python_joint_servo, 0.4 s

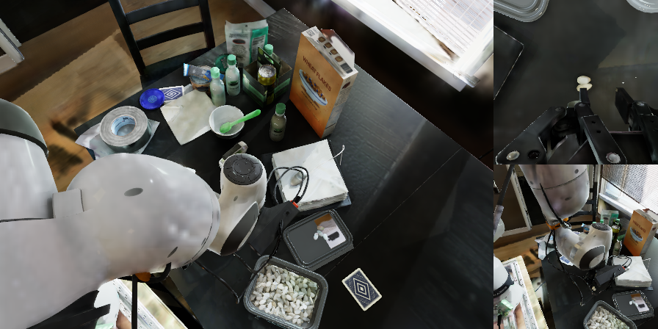R joints -54 23 27 -147 -42 163 -75, 393 -143 64, -2 -2 -100, -100 2 2, 35. Camera 233 -298 901, 33 29 -90, 66 -75 -1
arm.servo_j([-0.939, 0.395, 0.468, -2.570, -0.738, 2.839, -1.315])
arm.gripper.move(0.035)

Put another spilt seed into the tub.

arm.servo_j([-0.857, 0.488, 0.404, -2.519, -0.842, 2.889, -1.294])
